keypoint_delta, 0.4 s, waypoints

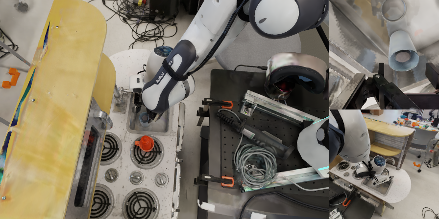R -83 936 368, -23 94 -25, 74 0 -67, 65. Camera 952, 0 92 39, 100 0 0

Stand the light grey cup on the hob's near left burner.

R499522500503500495497499501
